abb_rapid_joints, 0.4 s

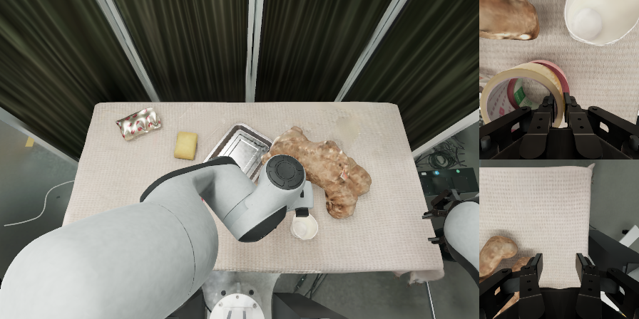R joints -16 -33 -17 -156 -11 123 19, 298 -439 243, 0 1 -100, -100 -4 0, 42. L joints -19 9 -24 -141 7 149 -4, 355 -79 93, 0 0 -100, -100 -3 0, 11. Camera 204 -8 838, 38 2 -92, 4 -100 -1
T_ROB_R: MoveAbsJ [-15.8,-33.3,-16.9,-156.2,-10.8,123.5,18.9], vmax, fine, tool0;
T_ROB_R: g_MoveTo 41.7;
T_ROB_L: MoveAbsJ [-18.5,9.1,-23.6,-140.6,6.6,148.8,-4.2], vmax, fine, tool0;
T_ROB_L: g_MoveTo 10.6;

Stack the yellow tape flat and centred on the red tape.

T_ROB_R: g_MoveTo 42.3;
T_ROB_L: MoveAbsJ [-18.4,8.5,-23.6,-141.1,6.4,148.4,-4.1], vmax, fine, tool0;
T_ROB_L: g_MoveTo 0.5;
